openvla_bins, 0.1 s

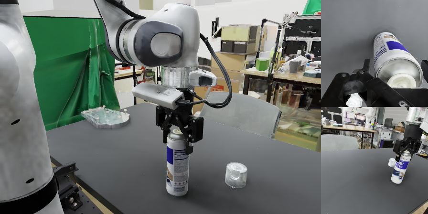R 45 106 641, 0 95 31, -67 -23 71, 78. Camera 436, 0 -95 -31

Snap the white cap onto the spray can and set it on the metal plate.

128 120 126 128 128 128 254
